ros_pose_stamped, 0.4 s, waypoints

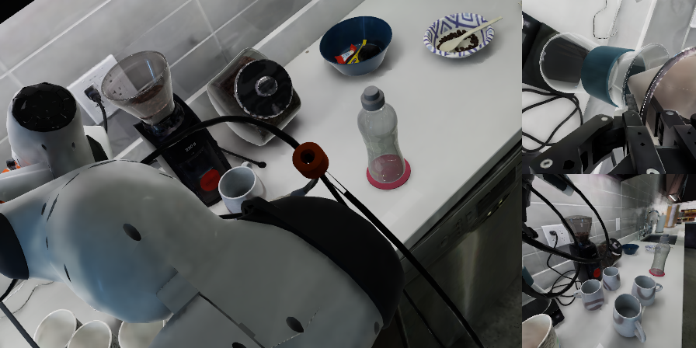R 352 675 293, 13 66 -74, 14 72 68, 15. Camera -1 -1 846, 54 39 -75, 23 -92 -31
pose: {position: {x: 0.3522, y: 0.6750, z: 0.2929}, orientation: {x: 0.086, y: 0.928, z: 0.361, w: 0.034}}
gripper: {position: 0.0147}

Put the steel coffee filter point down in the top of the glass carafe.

pose: {position: {x: 0.3658, y: 0.6996, z: 0.2528}, orientation: {x: 0.100, y: 0.956, z: 0.274, w: 0.025}}
gripper: {position: 0.0000}
